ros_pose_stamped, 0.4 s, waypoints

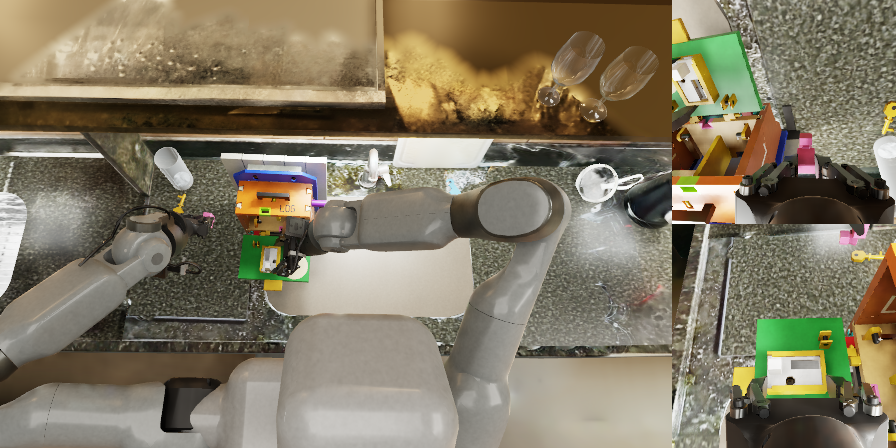R 342 136 119, -1 51 -86, 100 -3 -3, 65. L 421 290 191, 49 -16 -86, 18 98 -8, 20. Camera 50 -5 1217, 33 -1 -94, 1 -100 1
right_pose: {position: {x: 0.3424, y: 0.1359, z: 0.1193}, orientation: {x: -0.695, y: -0.670, z: -0.178, w: 0.192}}
right_gripper: {position: 0.0646}
left_pose: {position: {x: 0.4212, y: 0.2900, z: 0.1910}, orientation: {x: 0.078, y: 0.960, z: -0.062, w: 0.261}}
left_gripper: {position: 0.0197}

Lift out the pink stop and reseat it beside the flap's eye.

right_pose: {position: {x: 0.3417, y: 0.1367, z: 0.1181}, orientation: {x: -0.694, y: -0.671, z: -0.182, w: 0.188}}
right_gripper: {position: 0.0541}
left_pose: {position: {x: 0.4214, y: 0.2896, z: 0.1913}, orientation: {x: 0.078, y: 0.961, z: -0.056, w: 0.260}}
left_gripper: {position: 0.0064}
